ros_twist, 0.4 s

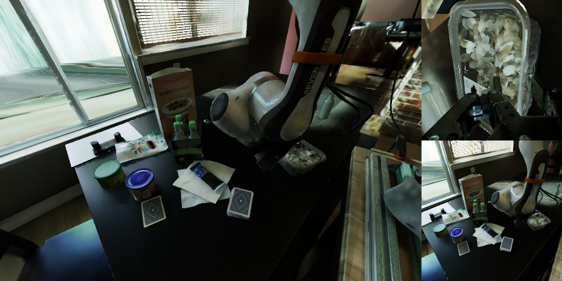R 332 -72 64, -36 -63 -69, 35 60 -72, 42. Camera 249 431 463, 51 -63 -59, -80 -60 -4

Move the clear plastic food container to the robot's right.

twist: {linear: {x: 0.002, y: 0.000, z: 0.000}, angular: {x: 0.01, y: 0.01, z: 0.00}}
gripper: {position: 0.000}
